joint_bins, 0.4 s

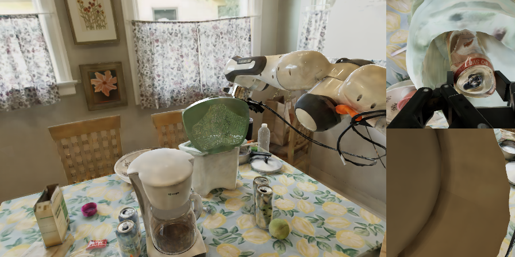R joints -16 63 -31 -44 54 97 -88, 743 -290 242, 20 39 -90, -74 66 12, 55. Camera 153 554 679, 63 -68 -36, -75 -66 -6

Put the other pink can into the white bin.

131 133 127 126 128 133 124 158
